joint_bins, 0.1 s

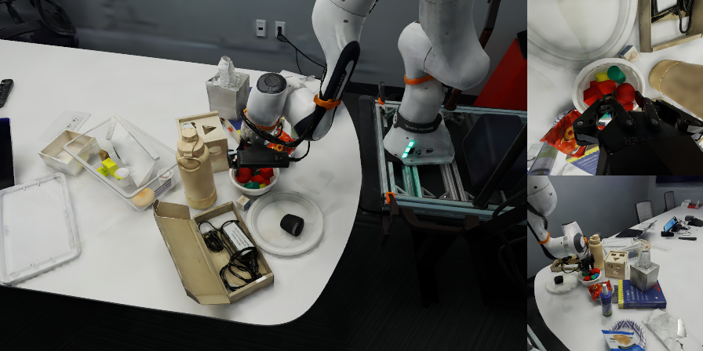R joints 38 21 -13 -137 -18 169 112, 497 224 63, 24 -3 -97, 91 35 21, 47. Camera 319 928 857, 11 -66 -74, -99 -16 0

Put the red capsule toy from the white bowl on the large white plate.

131 121 128 127 127 122 130 129
